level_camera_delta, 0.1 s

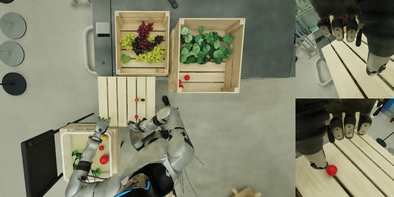R -88 798 -249, 10 99 8, -84 12 -53, 49, tips -17 61 143, -17 128 146, -20 81 88, -31 82 80, -48 89 77. L -276 734 -236, -4 99 -11, 33 12 94, 55, tips 3 59 144, 2 130 144, 11 84 89, 24 88 82, 39 94 78. Camera 987, 0 99 -10, 100 0 0

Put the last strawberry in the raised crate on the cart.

R497501495498502501499r500500500 L500500500500500500502t500500500i500500500l500500500
